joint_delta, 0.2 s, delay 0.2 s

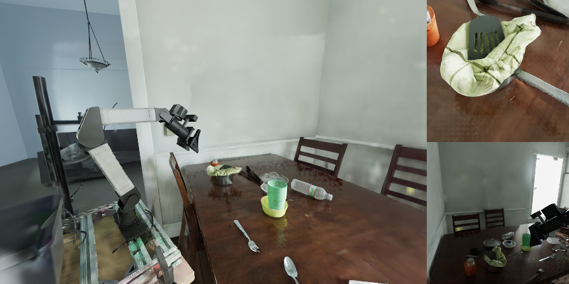R joints -1 72 72 -41 -1 -1, 338 -4 289, 76 0 -65, 0 -100 0, 74. Camera -122 -618 482, 70 69 -20, 70 -72 -4

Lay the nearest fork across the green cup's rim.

R470475442533564553473
